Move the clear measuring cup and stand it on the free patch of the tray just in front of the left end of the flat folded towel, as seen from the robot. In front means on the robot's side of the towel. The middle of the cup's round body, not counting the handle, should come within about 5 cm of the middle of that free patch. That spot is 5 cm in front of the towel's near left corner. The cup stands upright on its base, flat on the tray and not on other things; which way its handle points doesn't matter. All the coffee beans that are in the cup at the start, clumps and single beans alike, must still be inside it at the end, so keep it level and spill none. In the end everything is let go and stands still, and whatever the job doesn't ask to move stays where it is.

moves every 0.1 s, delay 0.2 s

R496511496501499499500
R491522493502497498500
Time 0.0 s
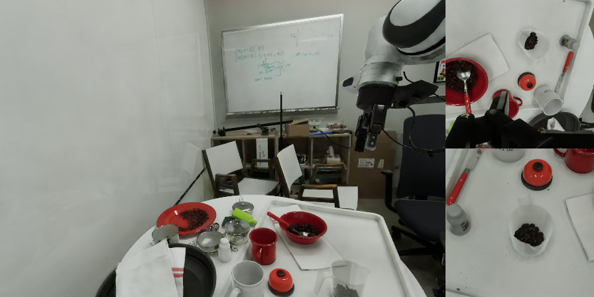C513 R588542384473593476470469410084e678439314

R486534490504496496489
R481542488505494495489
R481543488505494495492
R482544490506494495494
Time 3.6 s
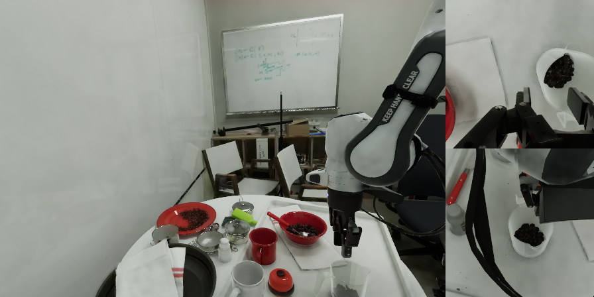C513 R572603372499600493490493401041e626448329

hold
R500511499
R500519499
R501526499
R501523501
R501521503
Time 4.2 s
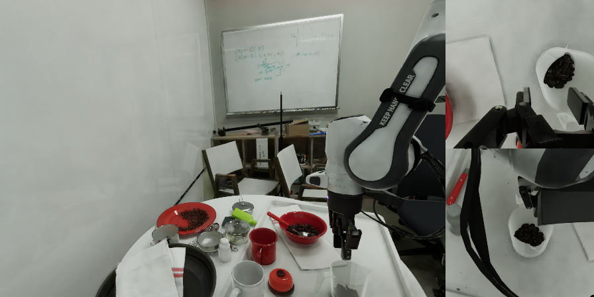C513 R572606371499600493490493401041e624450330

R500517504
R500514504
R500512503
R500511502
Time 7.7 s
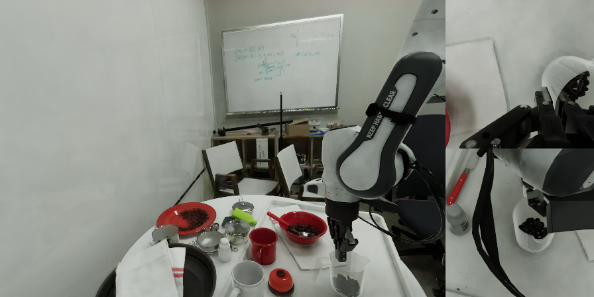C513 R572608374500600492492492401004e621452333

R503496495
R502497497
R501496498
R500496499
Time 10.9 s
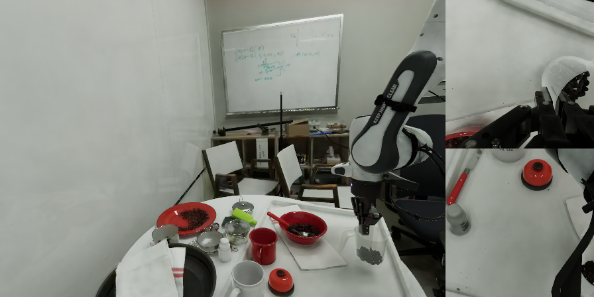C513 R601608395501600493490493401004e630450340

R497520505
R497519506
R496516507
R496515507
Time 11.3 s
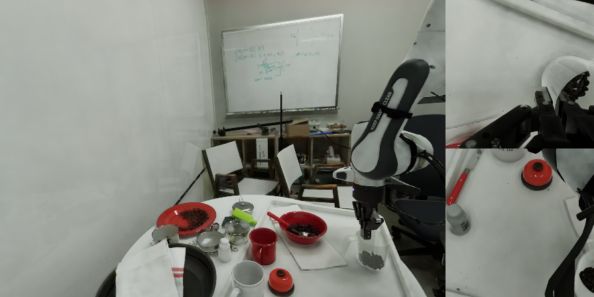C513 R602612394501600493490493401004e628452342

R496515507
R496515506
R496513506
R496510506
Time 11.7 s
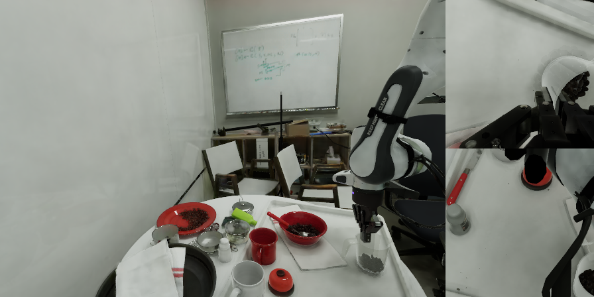C513 R602614394501600493490493401004e627453344

R495508506
R495506506
R495506506
R496506505
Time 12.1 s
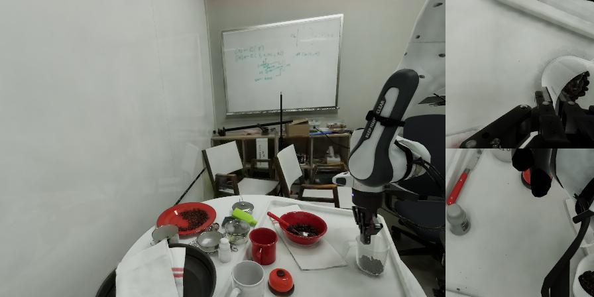C513 R602615394501600493490493401004e626454345

R497506505
R498505503
R499503501
hold
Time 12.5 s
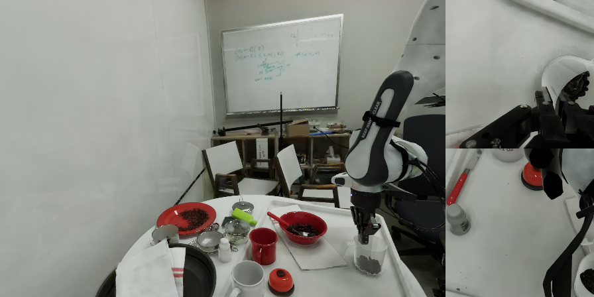C513 R601617396500600493490493401004e626455346

hold
hold
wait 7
R500501499500501500520
R500501499500501500520
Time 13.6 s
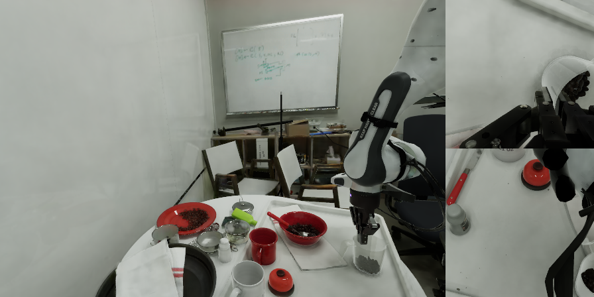C513 R601617396499600493491493401004e625456347

R500501499500500500518
R500499501501500500508
R500497503
R499496504
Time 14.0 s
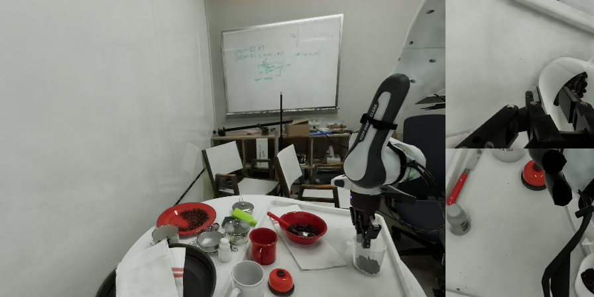C513 R601618395500600492491492401024e625456347

R500496503
R501496502
R501497501
R501497501
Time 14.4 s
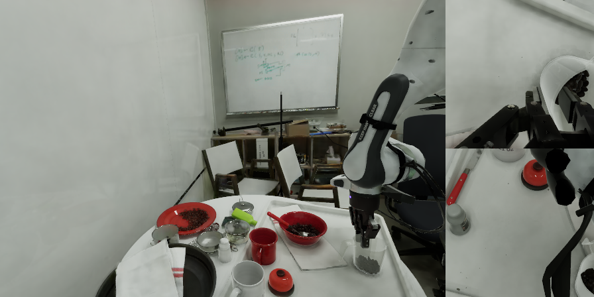C513 R601618396500600492491492401023e625456347

R502497500
R502490500500501500515
R502482500500501500515
R502463500499500500536
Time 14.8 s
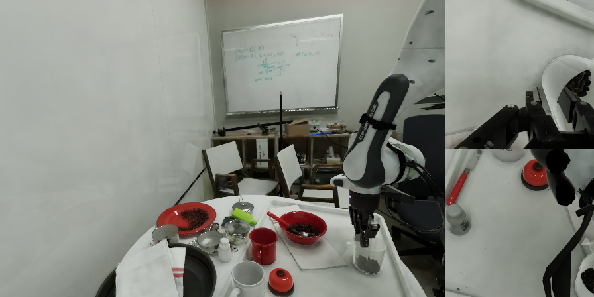C513 R601617396499600493490493401025e625455346

R501447497499499499526
R501434495498499499540
R501428492498499500539
R503446488497500500530
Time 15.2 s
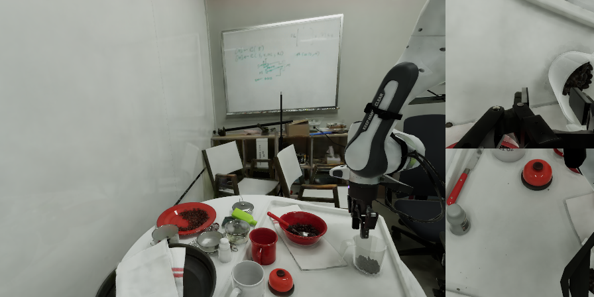C513 R600607400500600495490495401054e631451341

R505467487497500500521
R507487487497500499512
R507498489498499498500
R506502491498499497500
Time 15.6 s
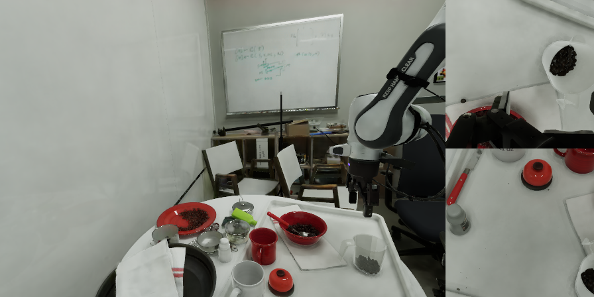C513 R600593400497600495489494401084e641444334

R505501493498499497500
R503500495499499498500
R502499498
R501499499
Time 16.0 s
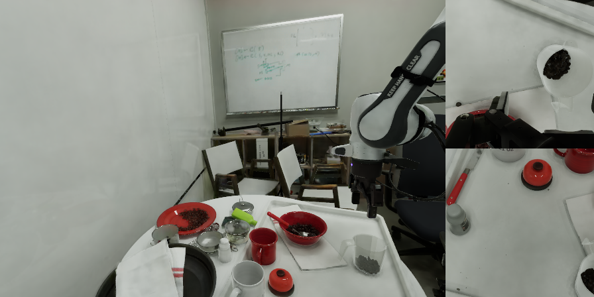C513 R601594398499600493490493401084e641444334

hold
hold
hold
hold
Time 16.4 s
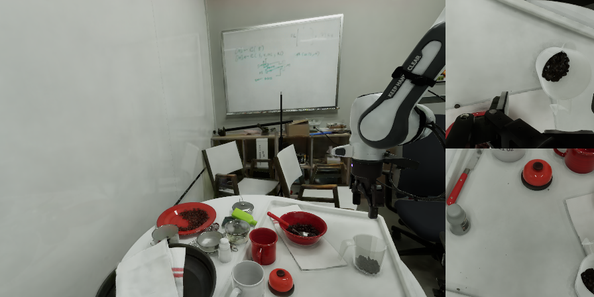C513 R601593398499600493490493401084e642444334

hold
hold
hold
hold
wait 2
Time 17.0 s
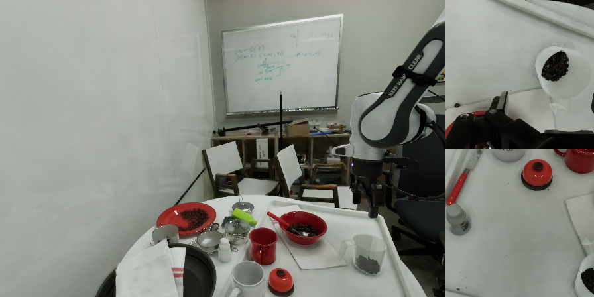C513 R601593397499600493490493401084e642443333

hold
hold
hold
hold
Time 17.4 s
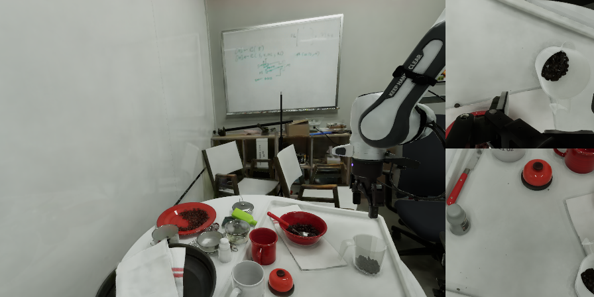C513 R601593397499600493490493401084e642443333

hold
hold
hold
hold
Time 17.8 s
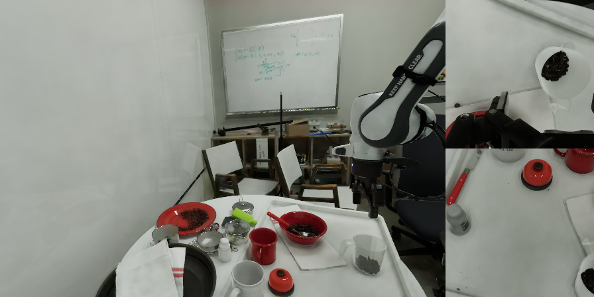C513 R601593397499600493490493401084e642443333

done
